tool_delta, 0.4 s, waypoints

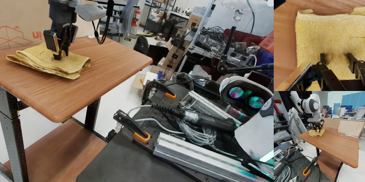R -181 247 499, -1 100 1, -16 0 -99, 42. Camera 272, 15 52 84, 96 -28 0

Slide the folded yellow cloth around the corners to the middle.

R525395498497500516459
